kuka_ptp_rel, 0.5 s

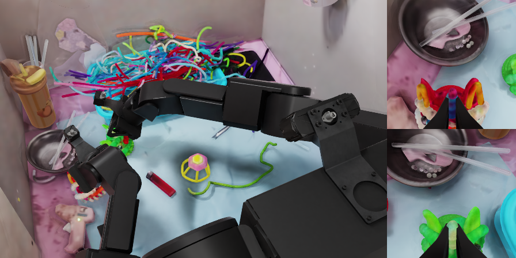R joints -58 -8 66 -37 -45 20 38, 571 173 66, 31 58 -75, 89 -46 0, 7. L joints 19 -23 -28 99 13 49 -72, 477 267 80, 61 22 -76, 34 -94 0, 7. Camera -147 288 929, 57 -28 -77, -43 -90 0

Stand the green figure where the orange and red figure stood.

R: PTP_REL {A1 -0.13, A2 0.03, A3 -0.09, A4 -0.16, A5 -0.11, A6 -0.02, A7 0.26}
R: GRIP(1.6)
L: PTP_REL {A1 0.10, A2 -0.38, A3 -0.71, A4 0.25, A5 0.59, A6 0.94, A7 0.52}
L: GRIP(0.0)
